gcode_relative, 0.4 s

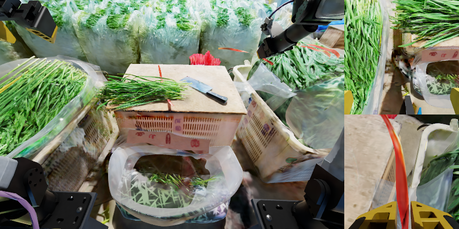R 551 -362 171, 65 16 -74, 33 -94 9, 9. L 279 346 306, 45 -2 -89, -1 -100 2, 93. Camera -73 -1 404, 72 2 -69, 4 -100 0

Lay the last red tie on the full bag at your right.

T1 G91 G1 X-11.1 Y-41.9 Z15.2 A-1.1 B-0.2 C-5.1 S4.2
